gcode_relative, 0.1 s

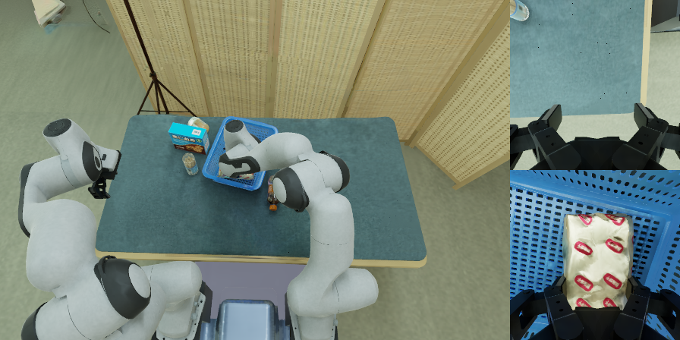R 560 68 35, -1 0 -100, -100 3 1, 62. L 325 484 318, 0 0 -100, -100 1 0, 85. Camera -120 -33 1264, 48 2 -88, 4 -100 0

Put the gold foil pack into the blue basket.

T1 G91 G1 X-0.5 Y0.4 Z-0.2 A0.0 B0.0 C0.0 S63.5
